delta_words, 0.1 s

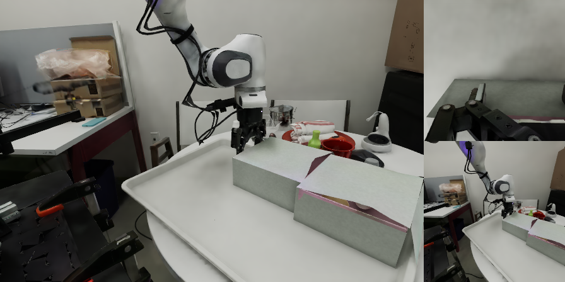R 97 331 650, -1 100 -4, 70 4 71, 83. Camera 390, -2 39 92, 100 6 0

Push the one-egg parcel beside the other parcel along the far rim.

R left 19 up 20 away 15 tipaway 2 cw 1 tipright 1 open 1
